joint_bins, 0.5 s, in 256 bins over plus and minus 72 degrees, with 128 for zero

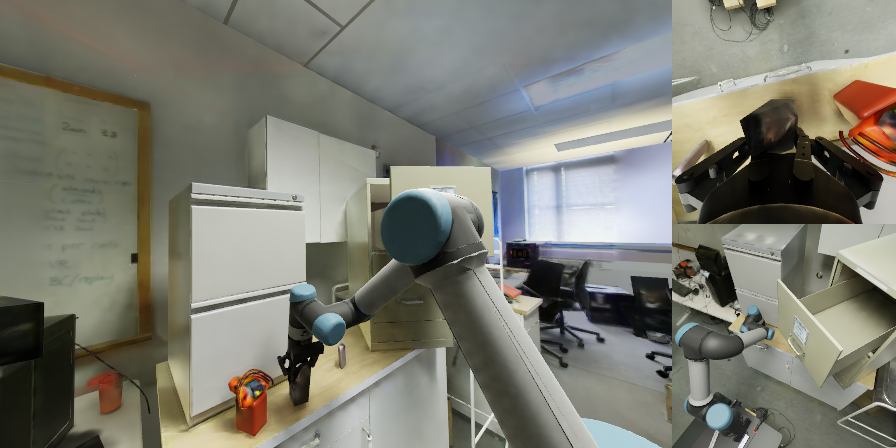R joints -175 -61 101 -143 -94 194, 650 171 82, 24 -5 -97, 17 99 -1, 34. Camera -33 511 543, 81 -59 3, -59 -81 -2

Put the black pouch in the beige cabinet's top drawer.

129 109 114 160 120 100 1
